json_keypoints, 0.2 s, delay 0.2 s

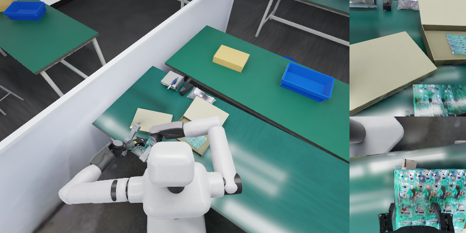R 321 104 54, 5 5 -100, 70 71 7, 70. L 409 188 44, 48 -56 -67, -69 -72 10, 0. Camera -154 14 1256, 53 -3 -85, -5 -100 0
{"right": {"points": [315.1, 98.5, 174.1, 290.0, 72.1, 51.2, 352.9, 136.7, 57.7]}, "left": {"points": [351.1, 255.1, 124.9, 402.4, 180.7, 45.3, 416.1, 195.1, 43.3]}}

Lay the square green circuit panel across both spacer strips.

{"right": {"points": [313.9, 113.8, 162.4, 290.1, 88.3, 39.0, 353.1, 152.6, 46.7]}, "left": {"points": [346.8, 266.7, 114.9, 397.4, 191.4, 35.6, 411.2, 205.7, 33.5]}}
